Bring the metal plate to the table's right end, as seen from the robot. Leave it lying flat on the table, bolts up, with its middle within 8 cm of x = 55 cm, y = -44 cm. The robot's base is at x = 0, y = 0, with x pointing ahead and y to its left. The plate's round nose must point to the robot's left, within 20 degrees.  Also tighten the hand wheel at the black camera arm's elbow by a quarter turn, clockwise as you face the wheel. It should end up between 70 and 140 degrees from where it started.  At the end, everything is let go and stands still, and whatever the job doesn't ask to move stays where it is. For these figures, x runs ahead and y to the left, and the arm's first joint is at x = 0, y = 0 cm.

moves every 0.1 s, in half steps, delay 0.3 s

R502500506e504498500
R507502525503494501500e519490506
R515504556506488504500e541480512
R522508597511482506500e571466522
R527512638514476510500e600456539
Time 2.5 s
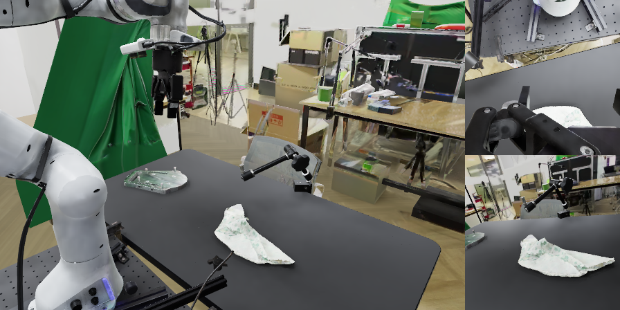C524 R455565455492596475446517582084e378512391

R528516674516472513500e624448562
R523526707515470518500e643446589
R511542738515468518500e651452620
R496560760513468518500e649464651
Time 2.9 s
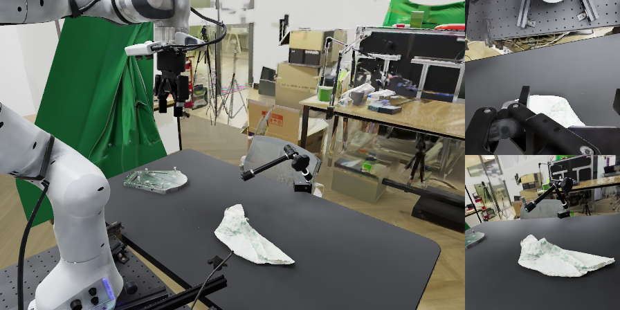C524 R457568470494598481437511577084e386509394

R476582779513468517500e637480679
R480562705507478512500e598492645
R462578709504478511500e578508661
R438596725507478508500e559526677
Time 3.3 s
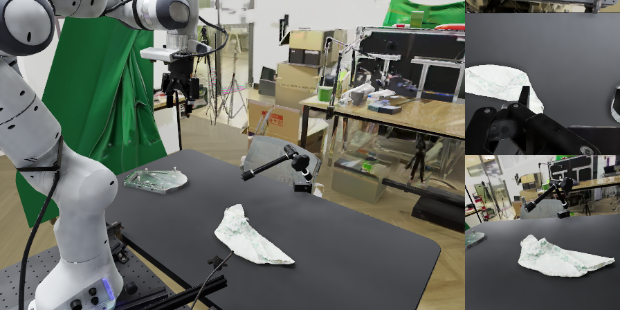C524 R456576505490599489424499565084e403503408

R404624753509474507500e540546701
R420600693506480504500e526542659
R399624695503480501500e503560672
R380644697506478498500e478580678
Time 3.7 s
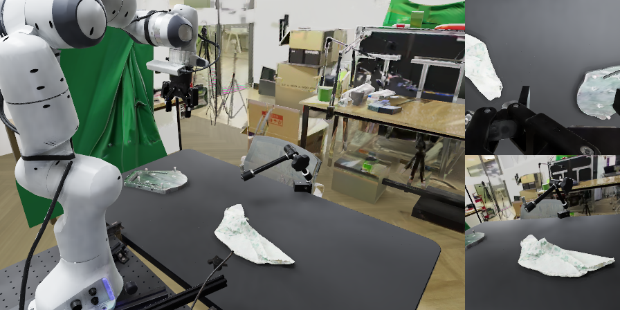C524 R447590536487599492416494554084e413505430

R409606650506484498500e477566635
R386628650504482494500e457582640
R371644645505480492500e437598637
R344664647509478490500e417614636
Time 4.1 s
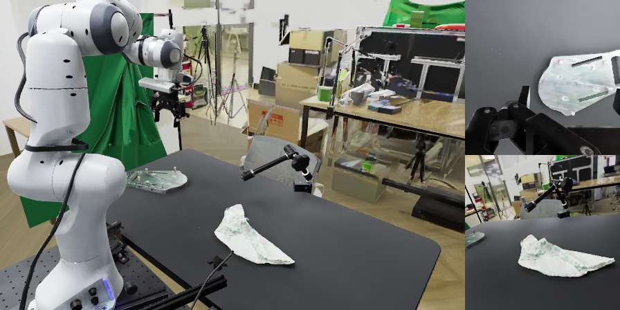C524 R428610561488599493410492543084e412512452

R384626611507482491500e432594603
R381630597506482489500e426600592
R387624586508482488500e422602577
R382622579510482488500e418604565
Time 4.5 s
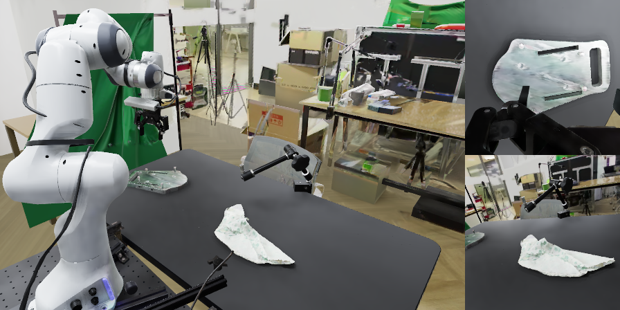C524 R406632578492599494406494532084e404524469

R384616566508482488500e420600554
R405598553509484490500e431588543
R439566542506490493500e451566529
R475532535505496496500e475542518
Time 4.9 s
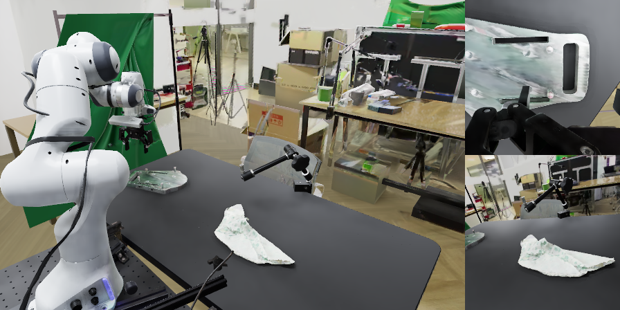C524 R388651587497600497402498522084e393536478

R498506529
R509494524
R509492518
R505496513
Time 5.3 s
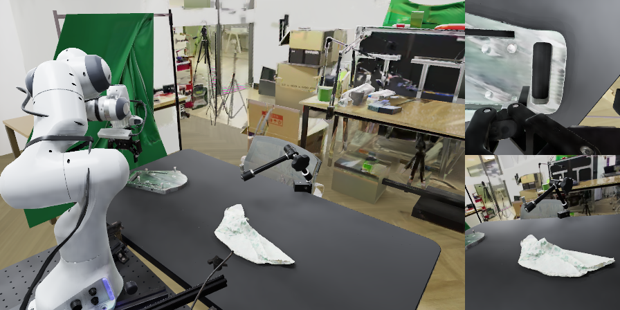C524 R379660590500600498401500517084e387544482

R502498510
R501500508
R500502506
R501502502
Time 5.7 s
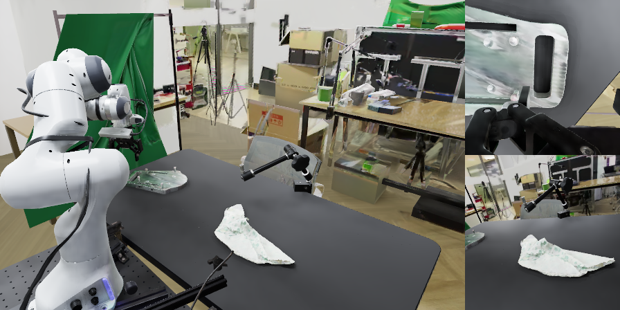C524 R380659591500600500402500518084e387544482

hold
hold
hold
hold
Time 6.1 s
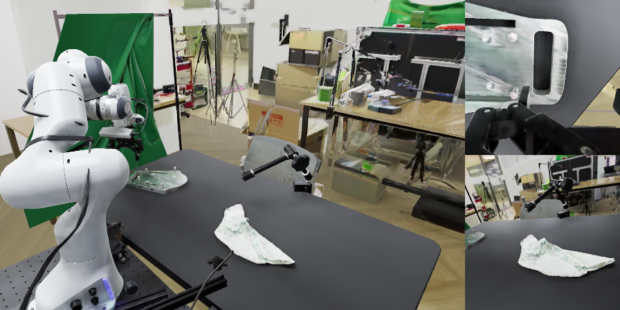C524 R380659592500600500402500518084e386545483

hold
hold
hold
R500508496500500500460
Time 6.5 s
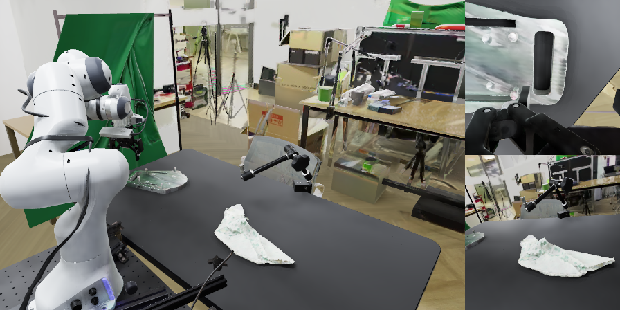C524 R380659592500600500402500518084e386545483

R503518490500502500460
R504528488500502500460
R505538485500502500465
R505540490502502499474
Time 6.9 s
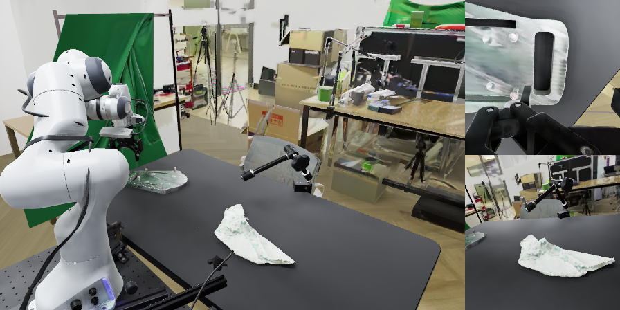C524 R380659592500600499402500518072e386546483

R503540492504502499482
R503536497504502499491
R501532497
R500526500
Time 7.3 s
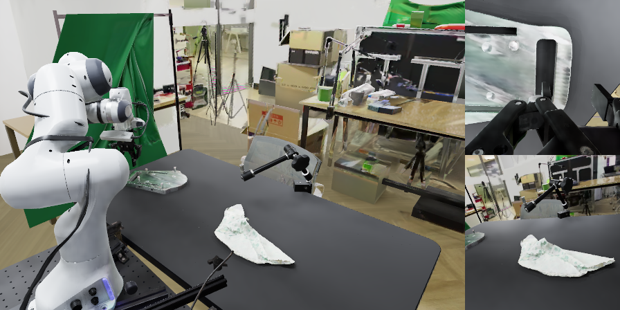C524 R381664590500600498402501519037e386547484

R499522503506502500500
R497526503506502500500
R497532503506502500500
R496536501
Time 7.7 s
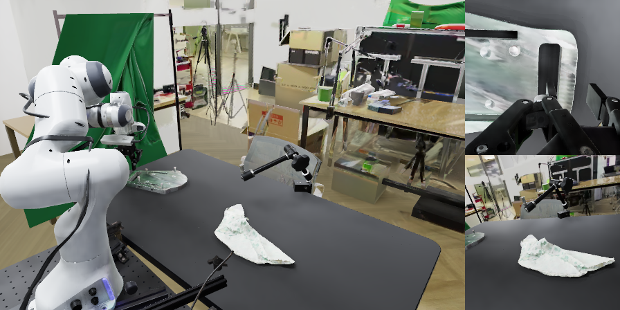C524 R381668589501600497402501519036e386549484

R496540501
R497530503
R495528504
R495524504
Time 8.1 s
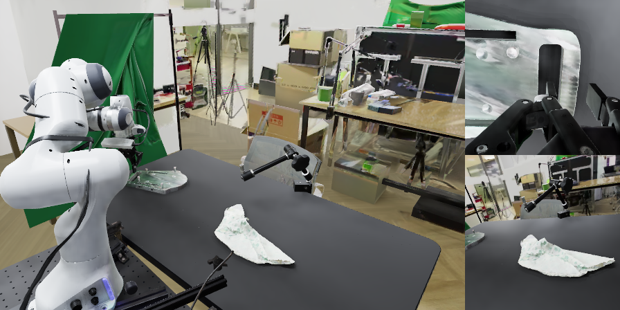C524 R381672589501600498402502519036e385551485

R494522507
R494522507
R492524507
R492522507
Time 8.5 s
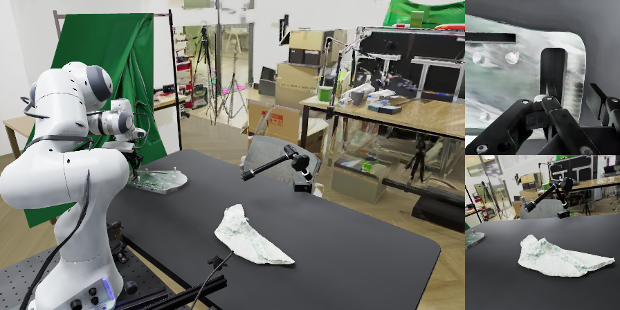C524 R382675589502600498402502519036e385552486

R490522508
R491516510
R491512510505500502500
R492508512506500504500
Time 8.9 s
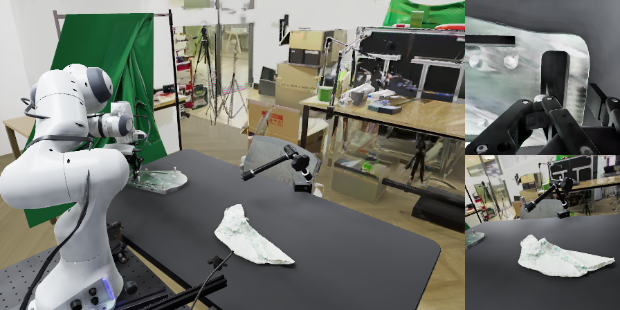C524 R382678589502600498402502519036e385554486

R494506511506500504500
R493504509
R493506509
R496506506
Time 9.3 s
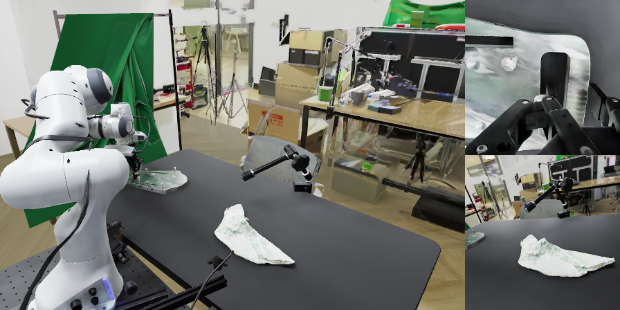C524 R382679589502600498402502519036e385554486

R499504503
hold
hold
hold
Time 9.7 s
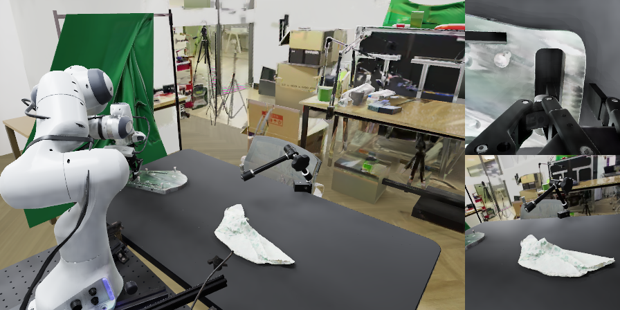C524 R381679590500600500402500519036e385554487

R499498496
R499498496
R500498496
R501498497
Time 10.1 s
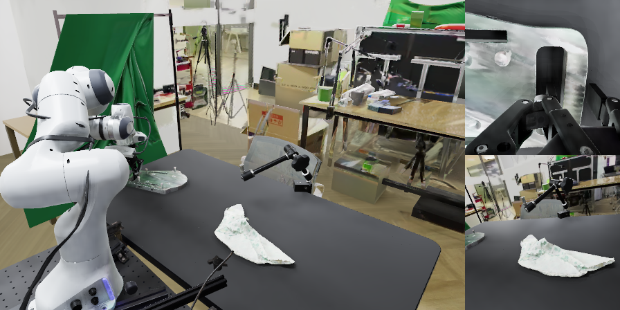C524 R381680590500600500402500519036e386555487

R501498497
R501498497
R501498497499500498464
R501498497499500498464
R501498497499500498467
R501498497499500498476
R503498497499500498478
R503498497499500498478
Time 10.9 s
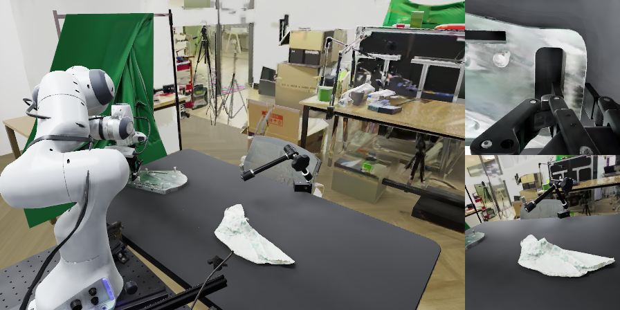C524 R381680590500600500402500519022e385555487

R503498497499500498478
R503498497
R503498497
R503498497
R503498497
R503482497500500504490
R503468497502500510490
R510428498504502528490
R514388503508504544490
R521364511512506553490
R528354513512508555490
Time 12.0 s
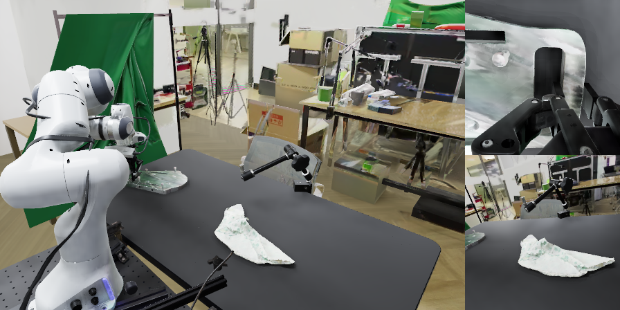C524 R381679589499600500402499518022e388552486

R532360511514506553490
R531368508513506551490
R530374506513506551490
R531378508513506551490
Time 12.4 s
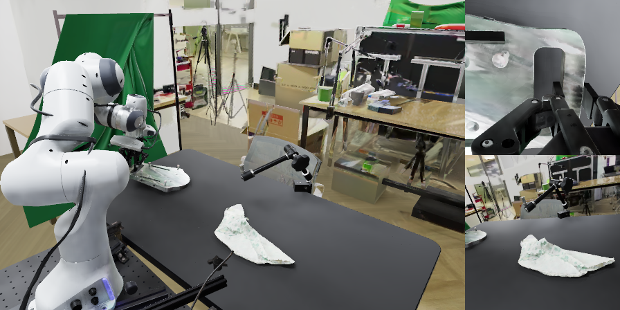C524 R386664590476597505405476521022e397543484

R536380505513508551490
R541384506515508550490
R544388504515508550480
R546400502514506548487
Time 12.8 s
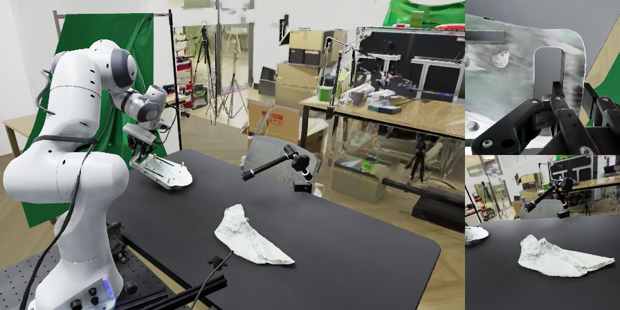C524 R392651590457590510413456522021e408535479

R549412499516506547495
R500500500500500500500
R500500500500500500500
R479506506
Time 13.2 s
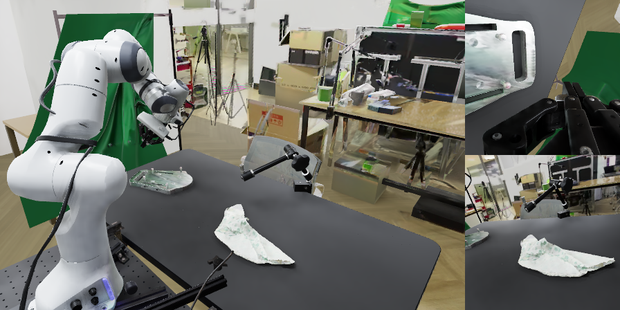C524 R401636589439578516425437522000e416530475

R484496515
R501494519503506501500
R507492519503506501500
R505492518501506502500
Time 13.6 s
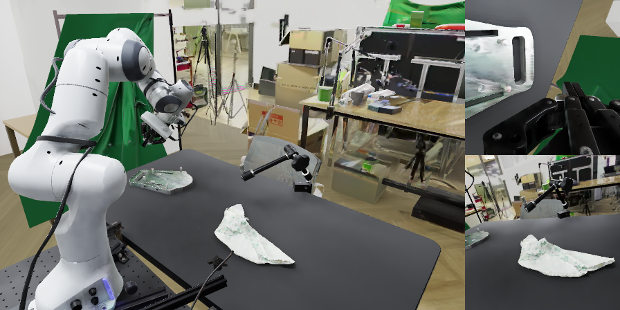C524 R400637587440578514424438521000e417529474

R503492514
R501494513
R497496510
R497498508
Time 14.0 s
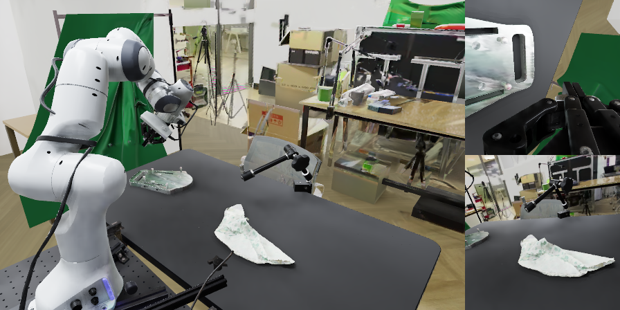C524 R401636588440579515424438522000e417529474

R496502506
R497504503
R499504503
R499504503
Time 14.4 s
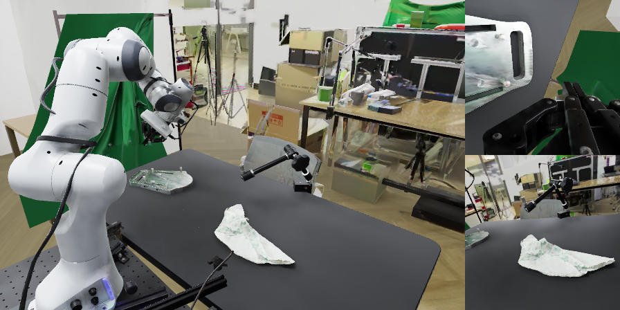C524 R401635589440578516425438523000e418529474

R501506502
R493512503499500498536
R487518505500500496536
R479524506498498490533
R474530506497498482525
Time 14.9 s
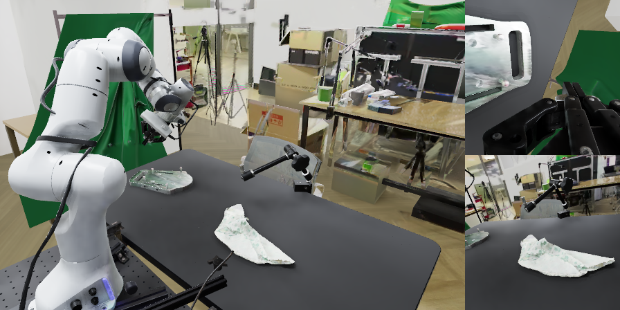C524 R401636589440578516425438523003e417530475

R472536504494498474516
R472540504492496469508
R474544504492496462500
R478548504491496460500
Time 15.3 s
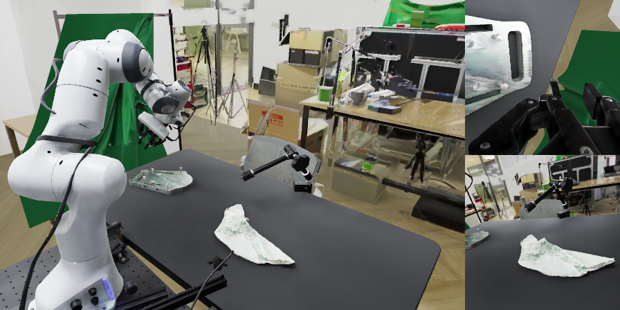C524 R397639590443581516423441523036e415531476

R482552505491496459500
R487554505490496457500
R492554507492496456500
R497554508493496458500
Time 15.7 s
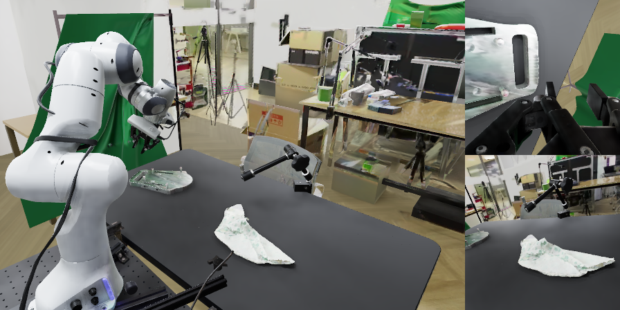C524 R392646590456589511414455524037e409533478

R499550509493496460500
R503548507494496462500
R505546509495496464500
R508542510495496465500
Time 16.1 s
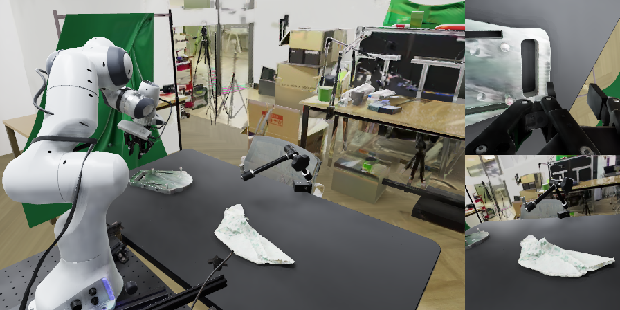C524 R388654590473596506407472525037e401537480

R510540509495496465500
R512538508496498467500
R512534508496498472500
R512532508496498478500
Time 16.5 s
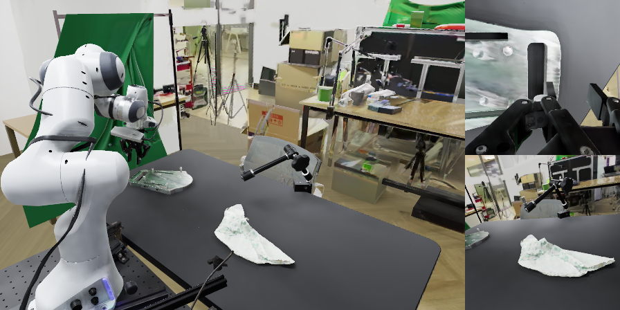C524 R387661590487599502404487524037e395541482

R514528508497496482500
R517526504497496486500
R519522504498498490500
R517518504498498490500
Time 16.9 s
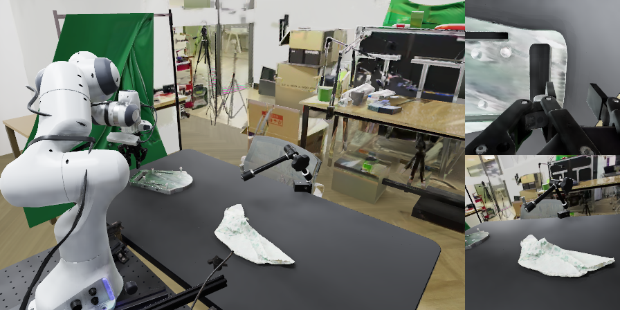C524 R386667591495600501403495524037e391546484

R515510505501498491500
R513504506501498491500
R512510504501498491500
R512518504502498493500
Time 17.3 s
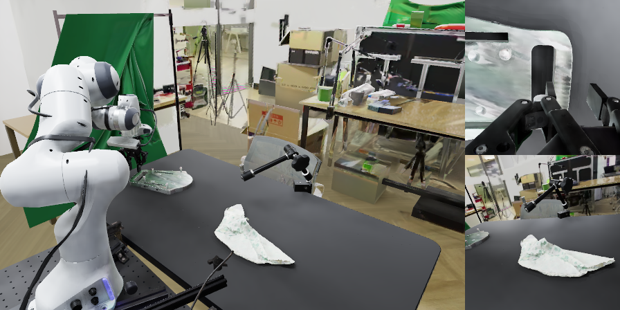C524 R386671591497600500403497524037e391549486

R512526504502498493500
R512530504502498493500
R510520505502498493500
R507518508502498493500
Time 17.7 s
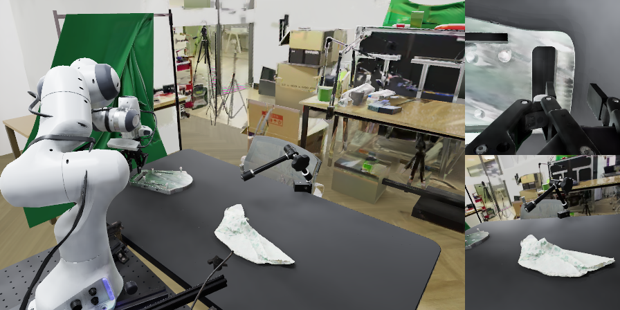C524 R387673591497600499403497524037e390550486

R507514508502498495500
R505512509
R505512507
R504514505
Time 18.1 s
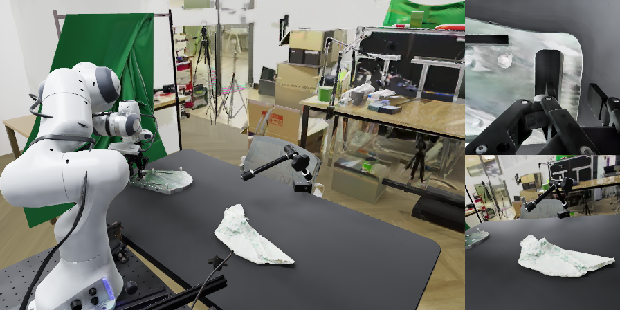C524 R387677591498600499403498524037e390553487

R504512505
R504512505
R502506506
R502502506
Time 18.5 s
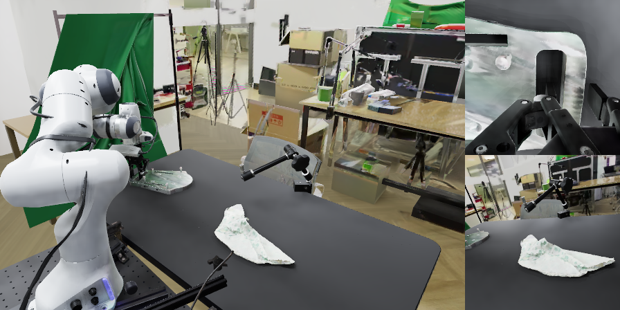C524 R388680591499600500403499524037e390554488

R500498506
R502496506
R501496504
hold
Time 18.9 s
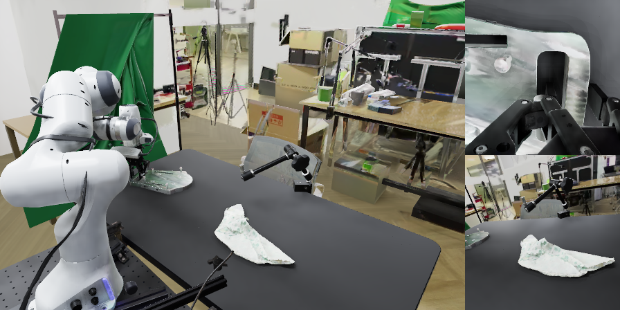C524 R388681591499600500403499524037e390555488

hold
R504500500
R506500500
R506500500
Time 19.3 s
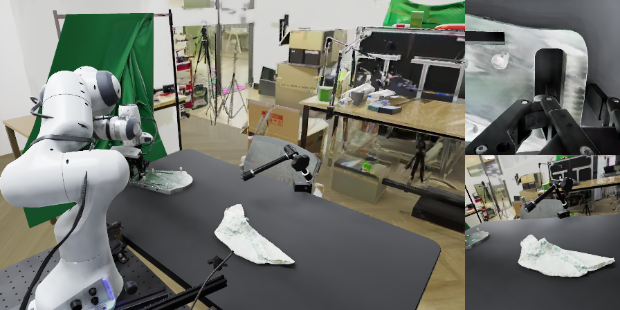C524 R387681592499600500403499524037e390555488

R504500500
hold
hold
hold
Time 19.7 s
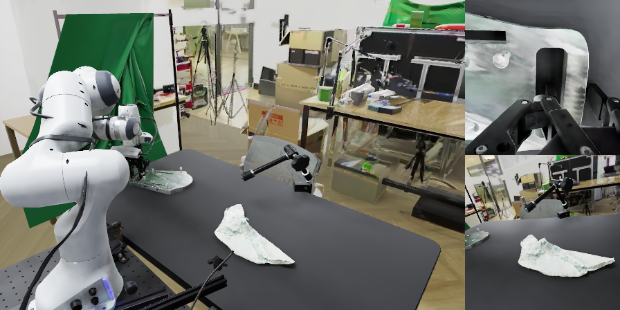C524 R388680592500600500403500524037e389555488

R500500500500498500464
R500500500500498500464
R500500500500498500467
R502500499500498500476
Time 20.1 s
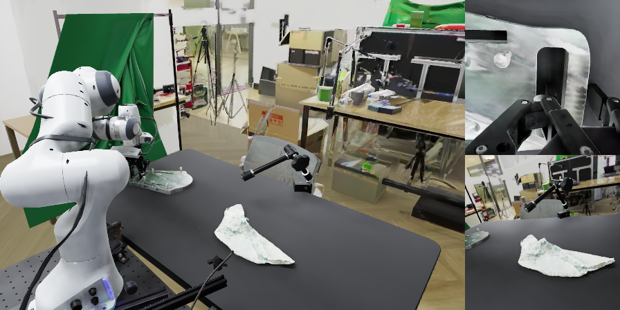C524 R388681592500600500403500524033e389555488

R504500499498500501478
R504500499498500501478
R504500499498500501478
hold
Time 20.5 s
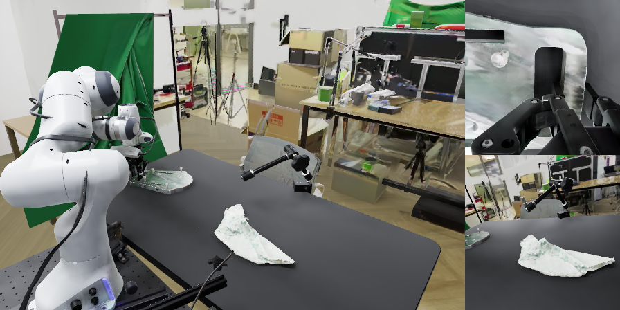C524 R388680592500600500403500524022e390555488

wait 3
R504492499499500503490
R504484499500500506490
R504472499502500512490
R503460497504498516490
R501444497504498522490
R500430496506500526490
R501400497510502537490
R504374499513504544490
R515350499515506552490
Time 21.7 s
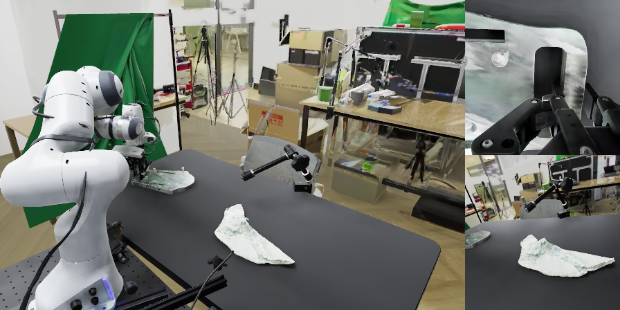C524 R390679593495600501403495523022e393554488

R524338495518508557490
R531346490517508556490
R531358486515508552490
R530374482516508547490
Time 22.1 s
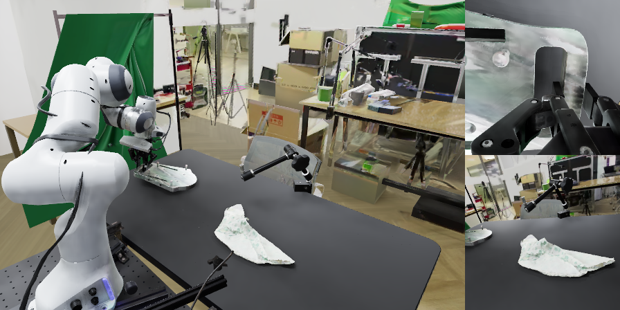C524 R394666596475596507407474527023e403547486

R527382481515508546490
R528388479516508543490
R531392475516508543490
R536396471516508543490
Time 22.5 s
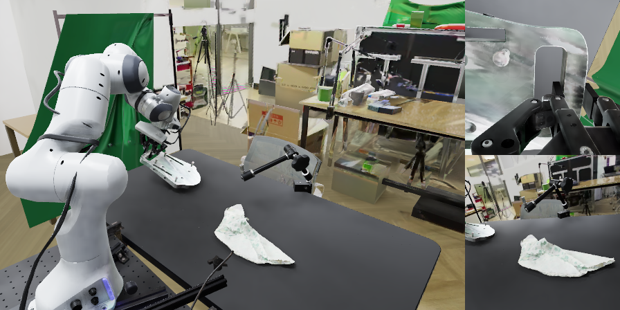C524 R403650597453587515417451528022e415539482

R542400469517508545490
R547404465517508545490
R550410462519508544490
R553418460518508542490
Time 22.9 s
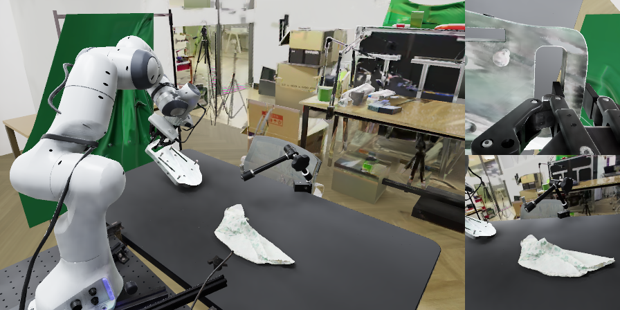C524 R411638596438575523430434527022e424535477

R555424460518508542490
R557432459518510542490
R559436458518510540490
R568428455519512544490
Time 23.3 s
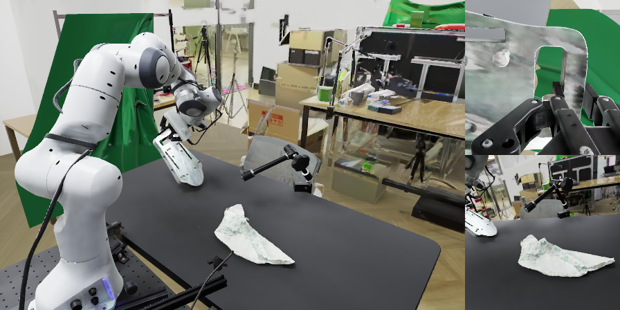C524 R422627592425558531446419522022e433533473

R578418453520514546490
R575396450519516544490
R569376450518518542490
R547352450517518532490
